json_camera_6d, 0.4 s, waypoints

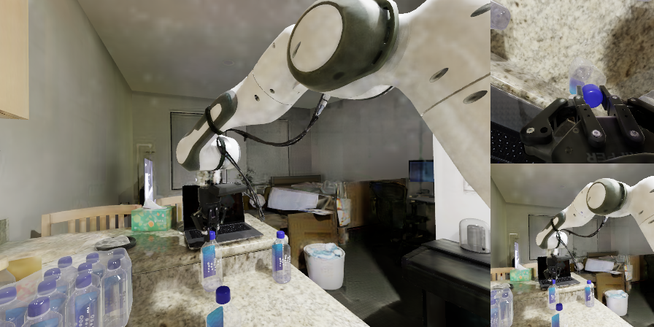R -113 240 657, 3 100 -1, -61 1 -80, 31. Camera 434, -2 -100 1
{"arm": {"position": [-0.113, 0.240, 0.657], "rotation": [0.794, -0.035, -0.606, -0.606, 0.011, -0.795], "gripper": 0.031}}

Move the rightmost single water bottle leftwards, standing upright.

{"arm": {"position": [-0.172, 0.244, 0.611], "rotation": [0.795, -0.032, -0.606, -0.606, 0.006, -0.796], "gripper": 0.000}}
